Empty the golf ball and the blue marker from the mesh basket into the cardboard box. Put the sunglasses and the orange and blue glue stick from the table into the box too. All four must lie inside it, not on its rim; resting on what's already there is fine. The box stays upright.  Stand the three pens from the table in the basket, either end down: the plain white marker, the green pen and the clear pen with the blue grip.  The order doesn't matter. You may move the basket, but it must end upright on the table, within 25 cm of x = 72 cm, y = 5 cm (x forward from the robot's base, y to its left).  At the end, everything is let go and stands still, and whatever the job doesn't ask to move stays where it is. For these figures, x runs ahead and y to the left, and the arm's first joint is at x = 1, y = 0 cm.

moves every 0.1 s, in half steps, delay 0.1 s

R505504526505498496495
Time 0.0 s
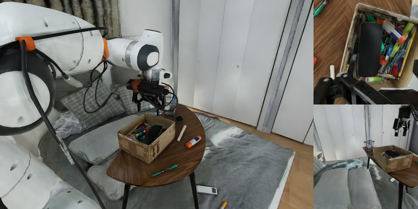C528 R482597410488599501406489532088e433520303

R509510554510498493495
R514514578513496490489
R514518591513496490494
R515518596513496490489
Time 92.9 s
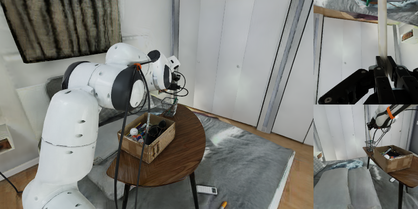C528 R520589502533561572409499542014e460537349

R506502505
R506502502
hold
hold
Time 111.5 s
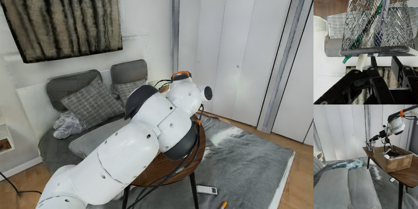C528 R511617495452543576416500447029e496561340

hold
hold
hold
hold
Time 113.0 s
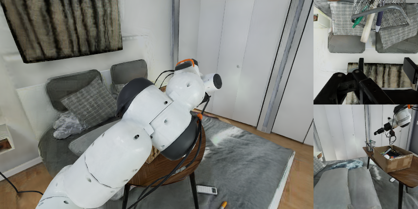C528 R519600486454544577415502447064e494553332

R486500495499496504500
R491498496499496504500
R495494496
R501492498
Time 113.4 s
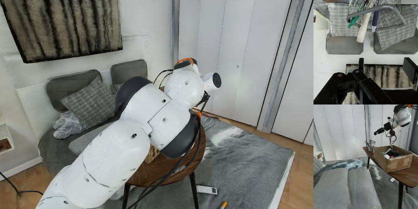C528 R517600485452545575416501446064e494552331

R504494498
R506494499
R504496501
R503496502
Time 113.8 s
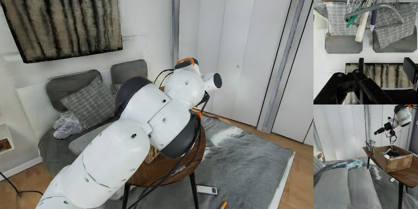C528 R517600485451544575416500446064e494552331

hold
hold
R499502504
R499502504
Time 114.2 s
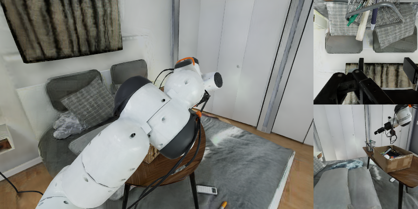C528 R518599484452545575416500446064e493551331

R499502504
R499502504
hold
hold
hold
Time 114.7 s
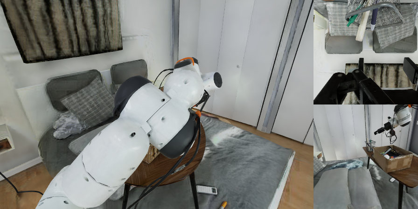C528 R517599485452545575416500446064e493552332

hold
hold
hold
hold
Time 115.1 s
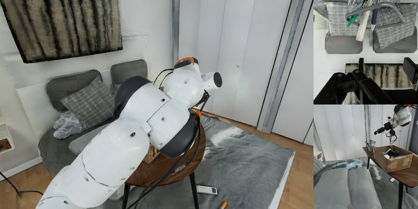C528 R517599485452545575416500446064e493552332

hold
hold
hold
hold
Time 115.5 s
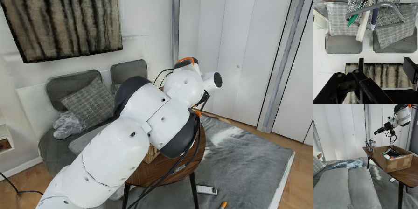C528 R517599485452545575416500446064e493552332

hold
hold
hold
hold
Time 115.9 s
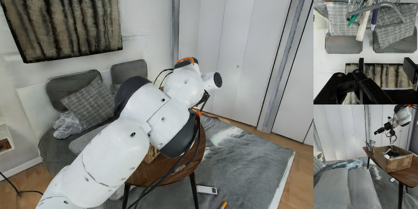C528 R517599485452545575416500446064e493552332

done
